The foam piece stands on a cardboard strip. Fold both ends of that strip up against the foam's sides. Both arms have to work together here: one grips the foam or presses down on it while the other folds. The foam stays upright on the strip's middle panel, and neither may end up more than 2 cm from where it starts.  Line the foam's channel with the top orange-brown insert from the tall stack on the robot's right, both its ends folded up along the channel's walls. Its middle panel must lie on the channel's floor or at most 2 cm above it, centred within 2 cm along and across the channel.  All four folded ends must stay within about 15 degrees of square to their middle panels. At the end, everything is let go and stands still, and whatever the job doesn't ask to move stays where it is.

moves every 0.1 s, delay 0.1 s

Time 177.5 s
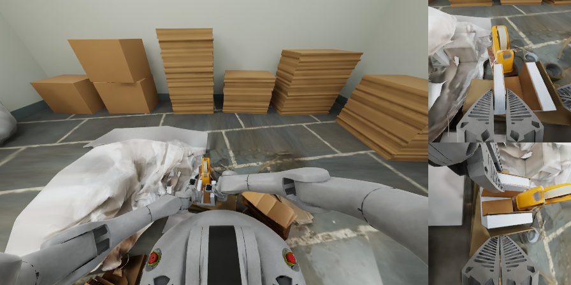C539 R505713366494592538515464592000e564589289 L471712372510579561599499485032e414591274 E500539

R496503497
R496504497
R495504497
R495504497
R496504497
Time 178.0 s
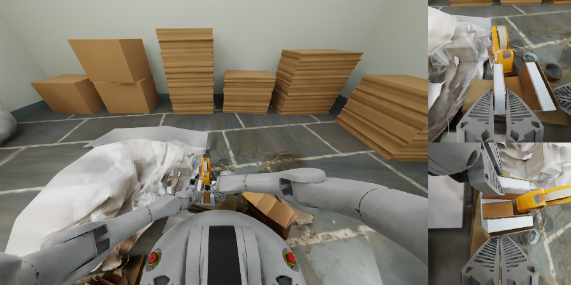C539 R503713366494592538515464592000e562590289 L471712372510579561599499485032e414591274 E500539

R498503497
R500503496
R500503496
R500503497
R501503497
R501502498
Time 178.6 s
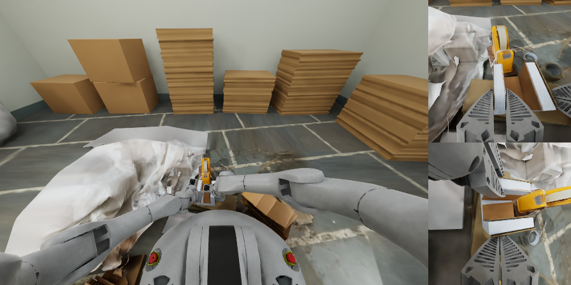C539 R502714366494592537515464592000e561590289 L471712372510579561599499485032e414591274 E500539

R500502498
hold
hold
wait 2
R506500499
R512499498
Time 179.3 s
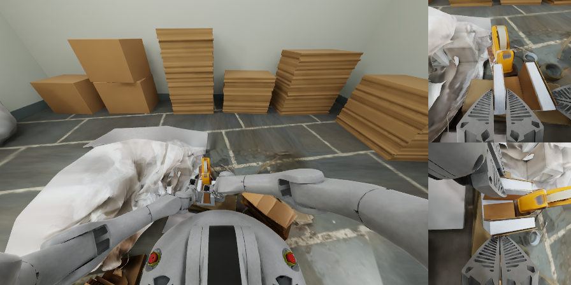C539 R503714365493593537515464592000e563590289 L471712372510579561599499485032e414591274 E500539

R514498499
R516497499 L501500499
R517495499 L501499499
R515496499501501499500
R513493498501503499500 L500498499
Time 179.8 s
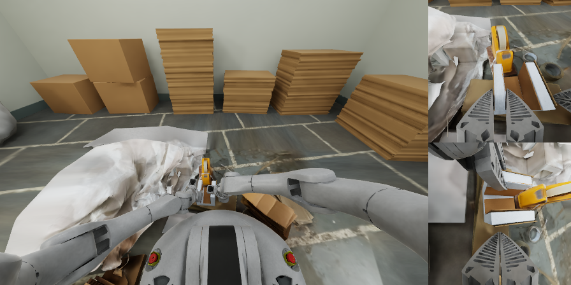C539 R509713364493592538515464592000e569589289 L471712372511579560599499484032e414591274 E500539

R510490495501504500500 L500497500
R510489493501504500500 L500497501
R509490492500505500500 L501498501501500500500
R507489492500505500500 L502498502501501500500
R505488491500505499500 L503498503
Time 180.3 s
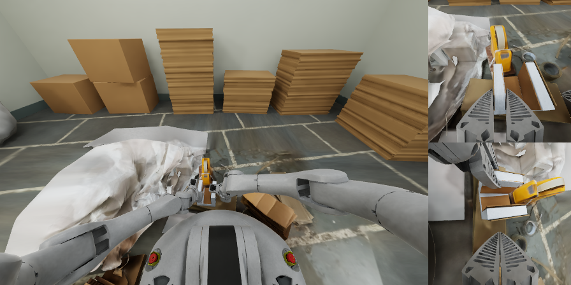C539 R512706362495592540522462590000e574590288 L472712371511579560599499484032e413591274 E500539

R505489490500505499500 L504497503
R504493493 L503497503
R504494492500503500500 L503498503501502500500
R503490493501504500500 L504498503
R503489490501505499500 L505498503
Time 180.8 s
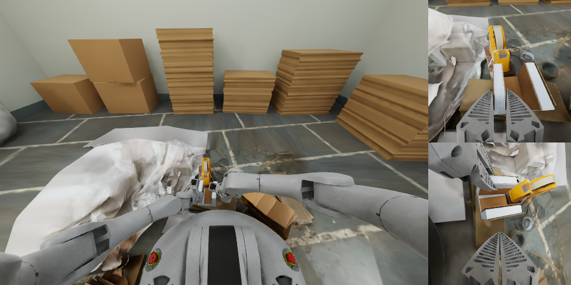C539 R512701360498591542528460587000e575591286 L474712371512579560598499482032e414591274 E500539

R503489489500505499500 L504498503500501501500
R502491489500504500500e501501499 L504498503
R501490490500504500500e502500500 L502498504501501501500
R503488496501504499500 L501499503
R503488496501504499500 L500499504
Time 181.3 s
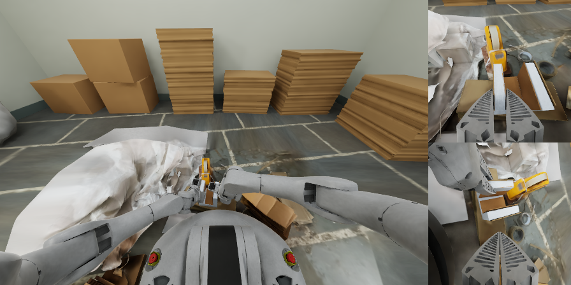C539 R514694357502590544536459584000e575593284 L476712370513579559598499480032e414591275 E500539

R501492490500503500500 L500498504501501500500
R500493490500502500500e501499501 L501498504
R500494491500502500500e502497504 L501498504
R501492501 L501498503
R500492501501502500500 L500498503
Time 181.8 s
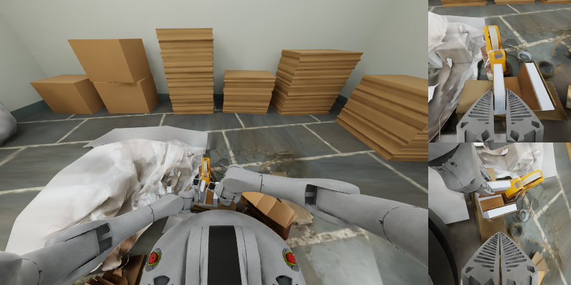C539 R514691353504590544539459582000e575593283 L476712371513579559598499480032e415591275 E500539

R501492499 L500498503
R500495494499502500500e501496505 L500498503
R500496495e502494507 L500498504
R502493503502502500500 L500499503
R502494501 L500499503
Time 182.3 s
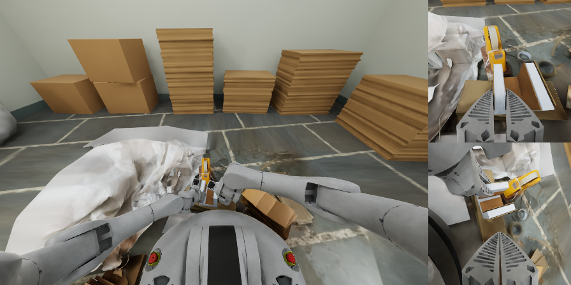C539 R514688353505589544543458580000e575593284 L476712371513579560598499479032e415591275 E500539

R500496496500501500500e502495506 L500499502
R501497496e503492509
R502492504501502500500
R502493503
R501495499501502499500e502494508 L500501500
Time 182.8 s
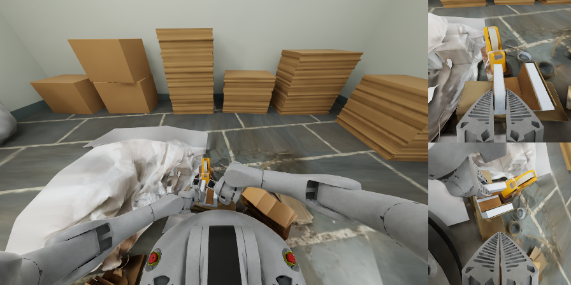C539 R514686353506589545545458579000e576591285 L477711371513579560598499479032e415591275 E500539

R500496496e503491510
R500492504
R501493503501502500500
R500496500
Re504491509
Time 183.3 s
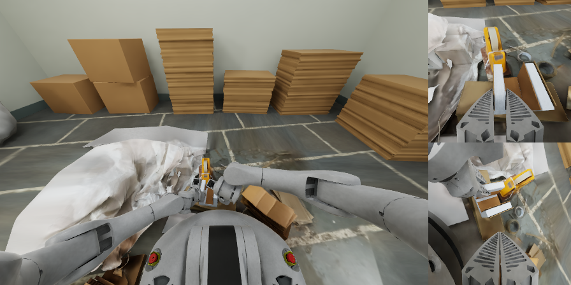C539 R514684352508589545547457577000e576589288 L477711371513579560598499479032e415591275 E500539

R500501498e505491509
R501501498e505490509
R502495507
R501499502
R502503497
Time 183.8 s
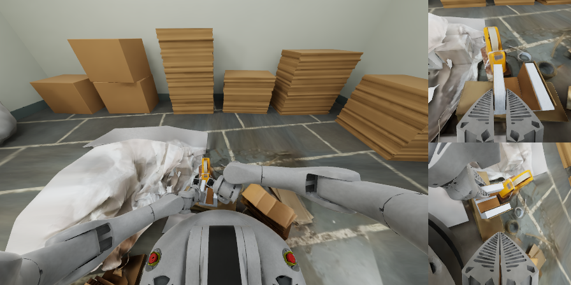C539 R514684351507589545547457577000e576588289 L477711371513579560598499479032e415591275 E500539

R501502498
hold
hold
hold
hold
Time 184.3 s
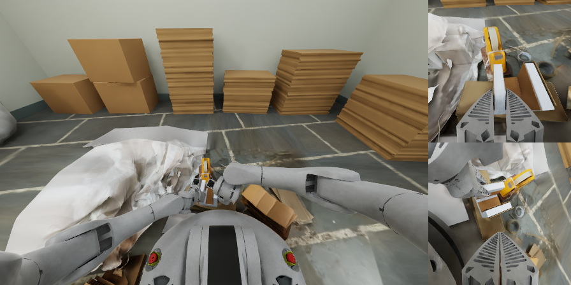C539 R514684351508589545546457578000e577588289 L477711371513579560598499479031e415591275 E500539

hold
L500500500500500500514
L500500500500500500505
hold
hold
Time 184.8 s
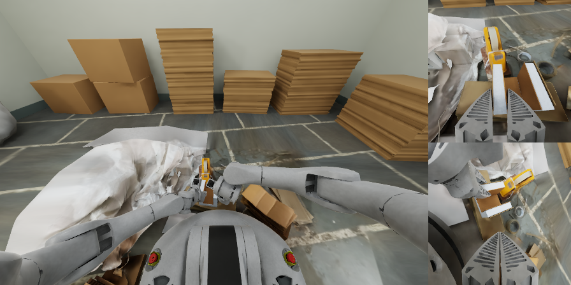C539 R514684351508589545546457578000e577588289 L477711371513579560598499479037e415591275 E500539

hold
hold
hold
L500500500500500500520
L500500500500500500520
L500500500500500500513
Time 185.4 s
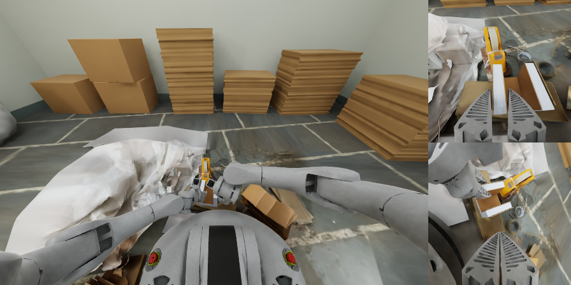C539 R514684351508589545546457578000e577588289 L477711371513579560598499479053e415591275 E500539

hold
hold
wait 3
L500499499
L499494495
L497490491
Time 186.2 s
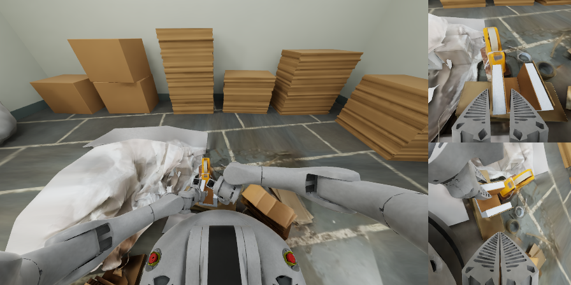C539 R514684351508589545546457578000e577588289 L477710371514578561598499479056e413591274 E500539

L495486487
L495484485
L494482485
L493481485498500501500
L490477487496500501500
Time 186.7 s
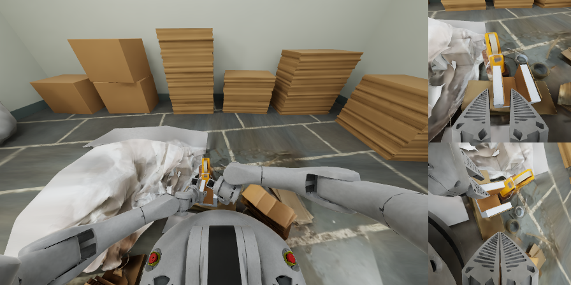C539 R514684351508589545546457578000e577588289 L476701365514579560598499479056e406587271 E500539

L489473489494500501500
L488469491494500502500
L488467493494501502500e486488497
L488466494494501501500e487489497
L490471489493501501500
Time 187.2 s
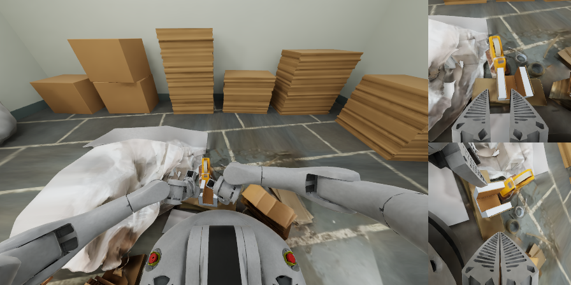C539 R514684351508589545546457578000e577588289 L470685361513585551598498479056e399581270 E500539

L494484492496501501500
L496493500
L498499499
hold
hold
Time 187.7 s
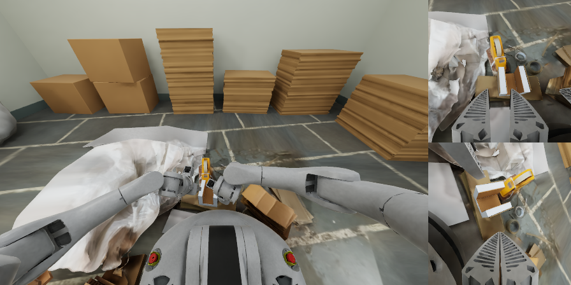C539 R514684351508589545546457578000e577588289 L469681359513587548598498479056e396579269 E500539

hold
hold
hold
hold
hold
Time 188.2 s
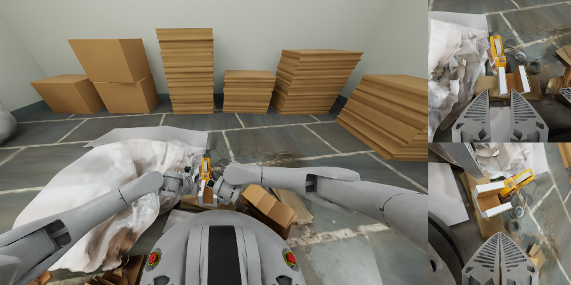C539 R514684351508589545546457578000e577588289 L469681359512587548598498479056e396579269 E500539

hold
hold
hold
hold
hold
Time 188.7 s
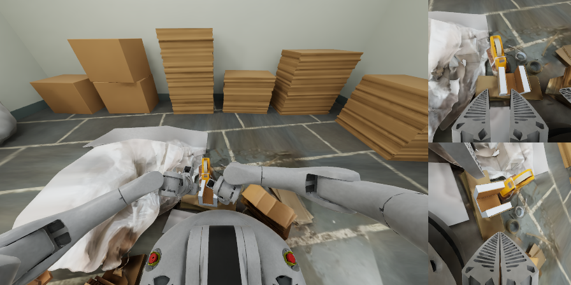C539 R514684351508589545546457578000e577588289 L469681359512587548598498479056e396579269 E500539

hold
hold
hold
hold
hold
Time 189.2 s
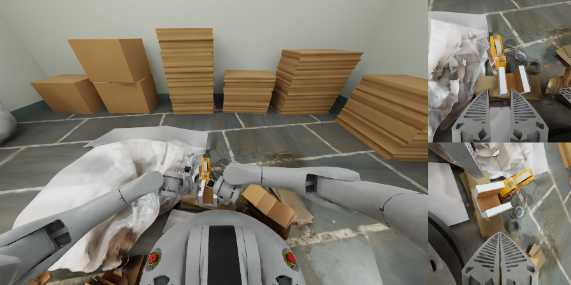C539 R514684351508589545546457578000e577588289 L469681359512587548598498479056e396579269 E500539

done
